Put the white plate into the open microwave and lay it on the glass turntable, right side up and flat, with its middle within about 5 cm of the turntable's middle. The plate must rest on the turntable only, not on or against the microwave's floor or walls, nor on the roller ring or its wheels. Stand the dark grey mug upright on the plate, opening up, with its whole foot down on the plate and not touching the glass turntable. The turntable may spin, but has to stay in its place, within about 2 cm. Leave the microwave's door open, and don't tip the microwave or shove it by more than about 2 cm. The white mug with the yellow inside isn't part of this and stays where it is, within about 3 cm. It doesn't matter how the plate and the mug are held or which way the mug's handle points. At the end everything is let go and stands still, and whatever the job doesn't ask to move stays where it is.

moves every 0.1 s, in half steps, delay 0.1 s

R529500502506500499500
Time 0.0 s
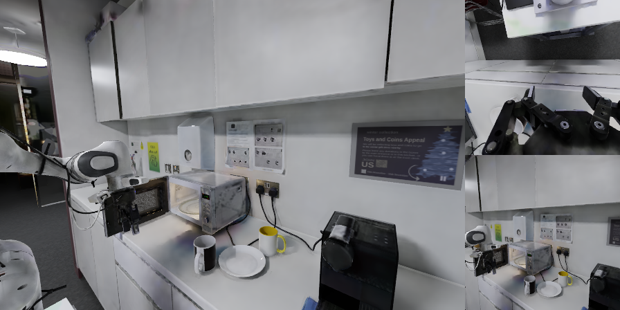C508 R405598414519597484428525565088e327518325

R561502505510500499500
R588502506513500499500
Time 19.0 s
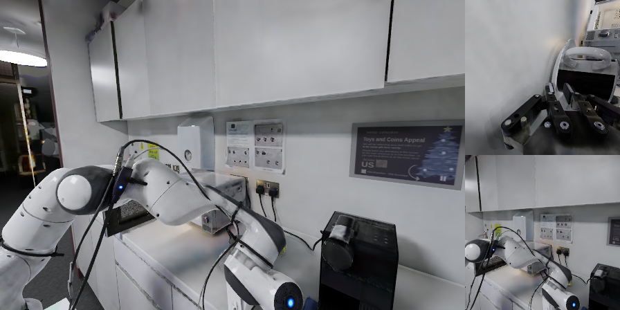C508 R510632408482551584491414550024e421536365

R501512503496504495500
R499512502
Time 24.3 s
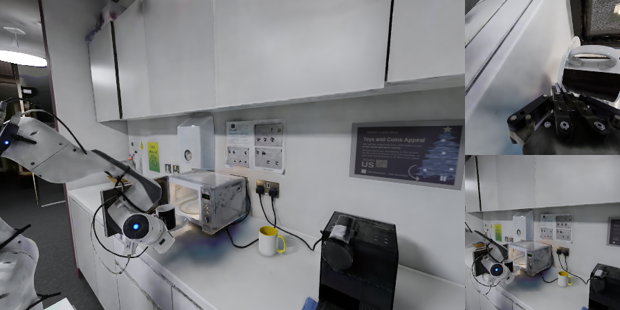C508 R420617454493554584495416554003e351505353

R467470541504510500497
R478470536503510499497
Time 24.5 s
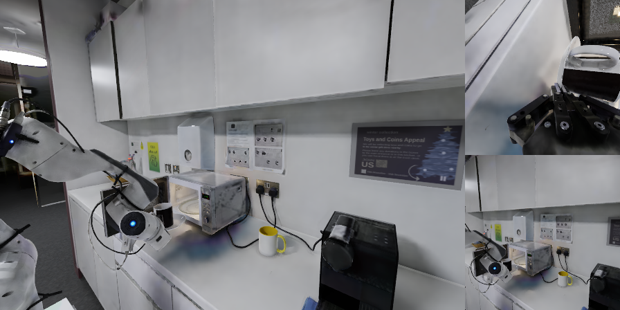C508 R416617459493554584495416554003e350505353

R487468532503510499497
R490470531504510500497
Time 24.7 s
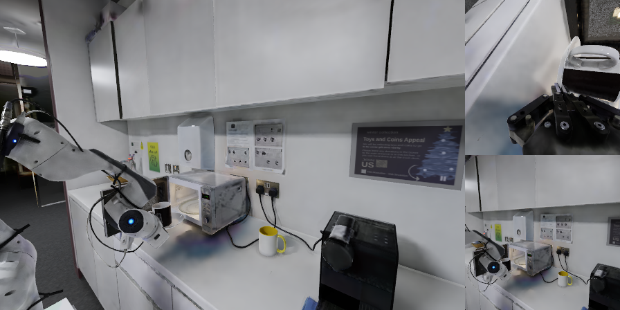C508 R414617461493554584495416554003e350506353

R491470530504510500497
R493474526504508500497
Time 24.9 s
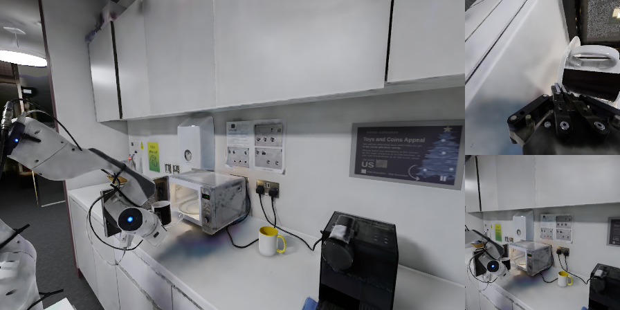C508 R412616463493554584495416554003e350506353

R495478523503508499497
R496480521502508501497
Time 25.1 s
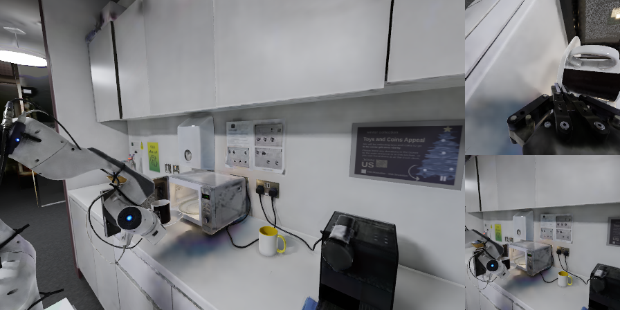C508 R411616465493554584495416554003e349506354

R498480522502510501497
R498480522502510501497
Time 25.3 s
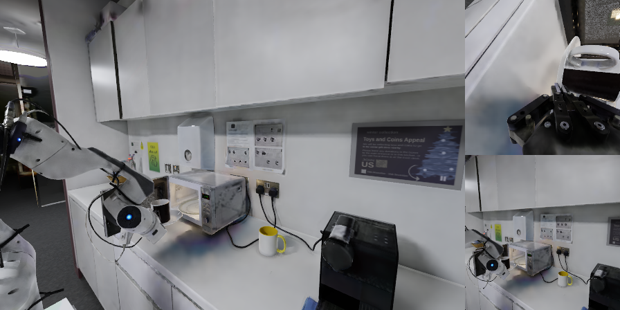C508 R410616466493554584495416554003e349506354

R500480519502508501497
R501480513502508501497
